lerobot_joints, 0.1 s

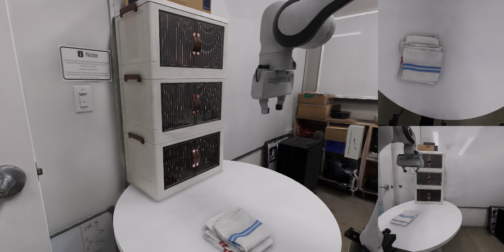R joints -1 -37 0 -159 -1 120 45, 324 -5 443, -3 -2 -100, 0 -100 2, 78. Camera 42 605 532, 71 -66 -23, -68 -73 -1
{"j1.pos": -0.7, "j2.pos": -37.5, "j3.pos": 0.4, "j4.pos": -159.0, "j5.pos": -1.0, "j6.pos": 119.6, "j7.pos": 44.8, "grip.pos": 100}

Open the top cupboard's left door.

{"j1.pos": -1.0, "j2.pos": -39.0, "j3.pos": 0.0, "j4.pos": -158.8, "j5.pos": -1.2, "j6.pos": 121.2, "j7.pos": 44.4, "grip.pos": 100}
